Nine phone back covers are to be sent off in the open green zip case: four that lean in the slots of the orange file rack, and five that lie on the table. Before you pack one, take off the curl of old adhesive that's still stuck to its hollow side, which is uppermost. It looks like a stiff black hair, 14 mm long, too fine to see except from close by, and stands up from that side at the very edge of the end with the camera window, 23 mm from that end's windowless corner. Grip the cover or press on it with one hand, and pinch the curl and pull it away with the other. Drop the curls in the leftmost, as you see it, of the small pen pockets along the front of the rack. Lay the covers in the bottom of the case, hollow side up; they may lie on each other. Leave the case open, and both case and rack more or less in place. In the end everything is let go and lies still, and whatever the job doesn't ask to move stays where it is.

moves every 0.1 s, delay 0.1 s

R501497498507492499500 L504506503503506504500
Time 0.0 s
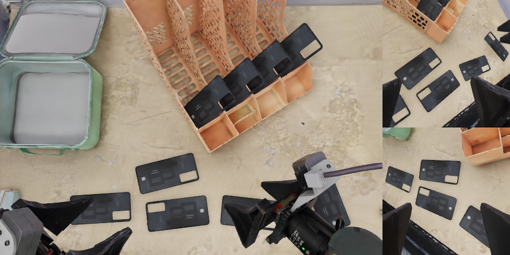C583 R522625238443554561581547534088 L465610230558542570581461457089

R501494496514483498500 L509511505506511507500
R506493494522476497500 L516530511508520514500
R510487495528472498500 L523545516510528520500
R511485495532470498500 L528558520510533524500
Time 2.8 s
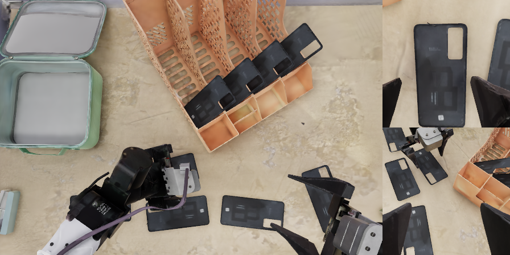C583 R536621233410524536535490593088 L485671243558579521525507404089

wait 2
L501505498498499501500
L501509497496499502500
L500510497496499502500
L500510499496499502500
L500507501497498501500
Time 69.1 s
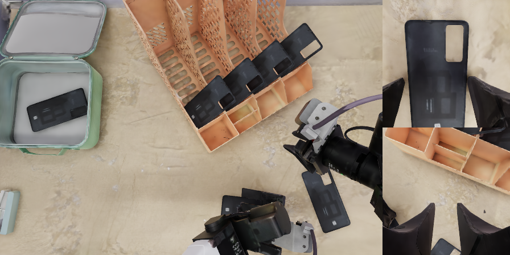C583 R547639263440566545560500580028 L542677216557582496491501400078

L498502501500500501485
L498502501500500501485
L497502501500500501485
L498502501
L498502501
L494496499499500503490
L490490497499500505490
L491471501499502500490
L493452504500504494490
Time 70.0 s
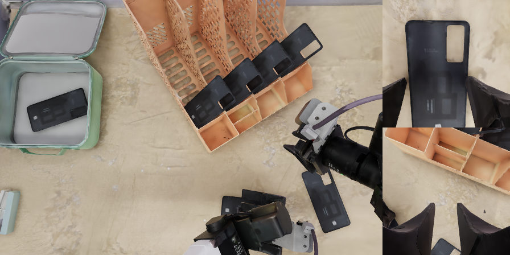C583 R547639263440566545560500580028 L542677216556583496492501400076

R498498498501498501500 L481439514499505486490
R495495497502497502500 L469427524499506478490
R487490488506493507500 L455424533498504474490
R479484479511489512500 L451430536499504473490
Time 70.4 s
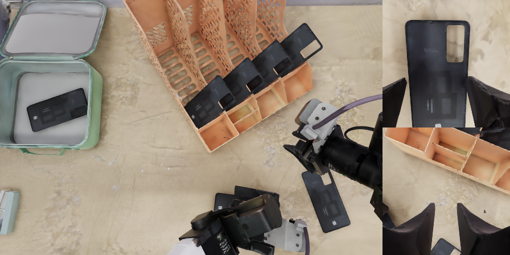C583 R547639263440566545560500580028 L534667220560579494490500400076

R471476464516485518500 L459441529499505474490
R465466457520482522500 L465451520499507477490
R463463457521481522500 L474459512500507480490
R463466459519482522500 L479463508501506483490
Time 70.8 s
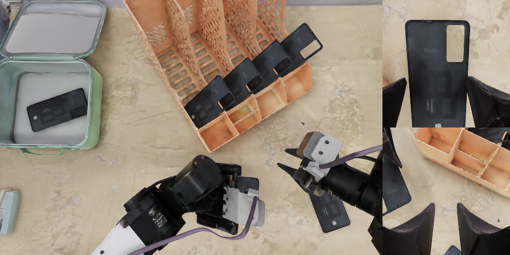C583 R542637252428553545552498585028 L519655233574567496495499400076

R467472465516484519500 L487467503501506486490
R470476468513485517500 L491470499502505488490
R474479476512488514500 L496475496502505490490
R477483482511490512500 L498477494502505492490
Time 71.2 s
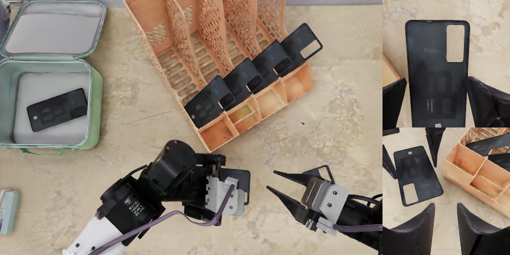C583 R535632241416534542542493591028 L515651237579561495494499400076

R478493492508493508500 L499478494502504492490
R479501500506496506500 L499479495502504493490
R479508504503497504500 L498479495502503493490
R481513506502498503500 L498479495502503493490
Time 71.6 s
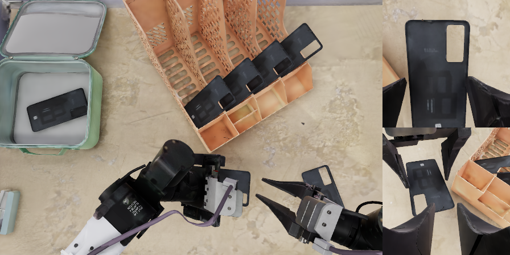C583 R529632238411525538536489593028 L515650236580560493492499400076

R485512506501500502500 L498481496502502494490
R488508504501500501500 L500487497501502496490
R492500503 L501495498
R495496503 L500502499
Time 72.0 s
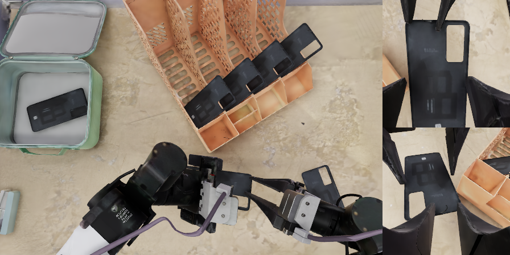C583 R525638239410526536535491593028 L514645235583556493490502400076

R497497502 L500503500
R497498500 L500504500
R497498500 L500504501
R497498500 L500504501
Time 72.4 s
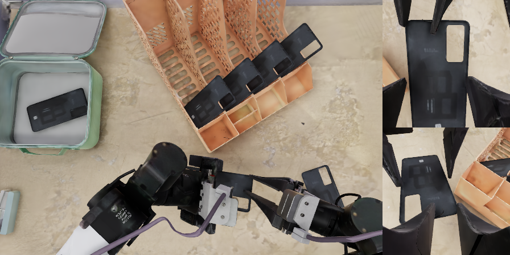C583 R524637239410525536535490593028 L514644235583555492490502401076

R497499499 L500504501
R498499500 L500504501
L500503501
L499503501
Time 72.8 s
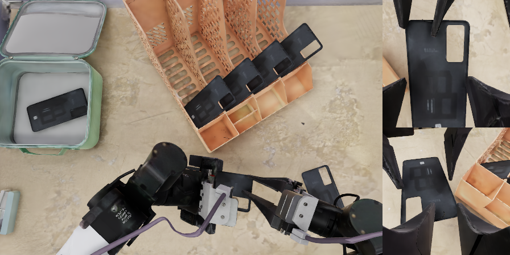C583 R524637239410524536535490593028 L514644235583555492490502401076

L500503501
L500502501
hold
hold
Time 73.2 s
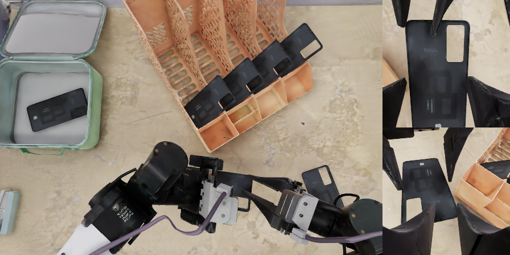C583 R524637239410524536535490593028 L514645235583555492490501401076

hold
hold
R501501498500500501472
R502502497500501502472
R502503497500501502483
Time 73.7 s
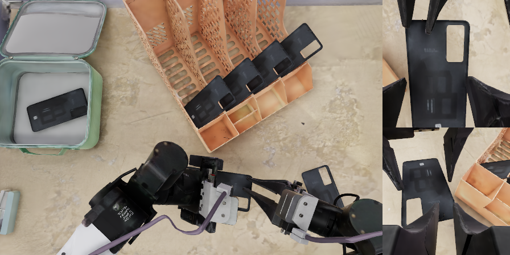C583 R524637239410524537535491593009 L514646235583556492490501401076

R502502497
R501501497 L500498501
R501501497 L500498501
R501501497498500500500 L500498501
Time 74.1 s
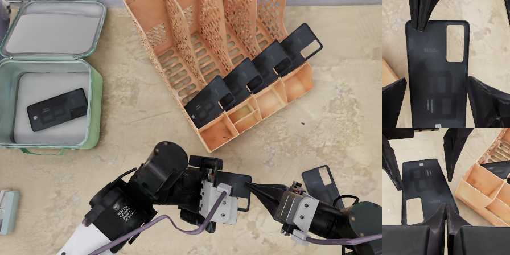C583 R524638239410523537536490593000 L514646235582556492490500401076

R502501497497501499500 L500498501
R499496498 L500498501
R497491498 L500498501
R495487498
R493483498497499500500 L500499502
